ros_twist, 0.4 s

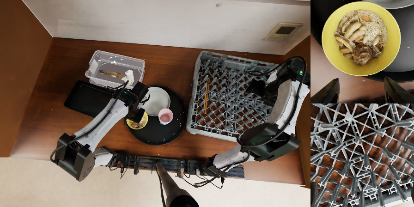R 346 -435 210, 13 -7 -99, -48 -88 0, 93. L 212 142 133, -1 0 -100, -30 -96 0, 46. Camera 26 31 905, 33 2 -94, 9 -100 1

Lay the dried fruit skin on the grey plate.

right_twist: {linear: {x: 0.000, y: 0.000, z: 0.000}, angular: {x: 0.00, y: 0.00, z: 0.00}}
right_gripper: {position: 0.092}
left_twist: {linear: {x: -0.042, y: 0.018, z: -0.144}, angular: {x: 0.08, y: 0.24, z: -0.02}}
left_gripper: {position: 0.047}
